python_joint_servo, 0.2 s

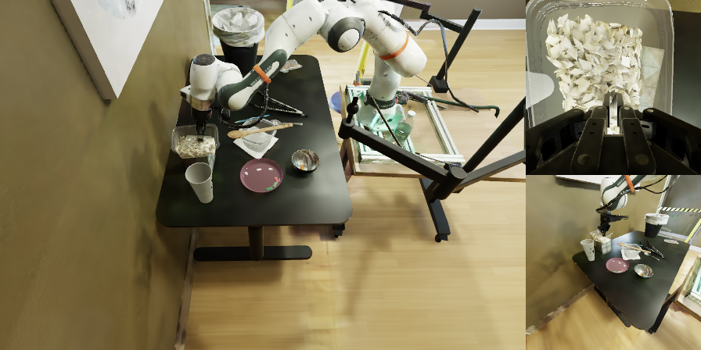R joints 20 49 -2 -74 1 136 9, 757 258 179, 18 6 -98, 16 -99 -3, 10. Camera 464 1075 1037, 3 -60 -80, -100 -5 0
arm.servo_j([0.349, 0.863, -0.029, -1.298, 0.012, 2.366, 0.149])
arm.gripper.move(0.010)

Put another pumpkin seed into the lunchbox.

arm.servo_j([0.350, 0.855, -0.029, -1.303, 0.013, 2.363, 0.151])
arm.gripper.move(0.021)
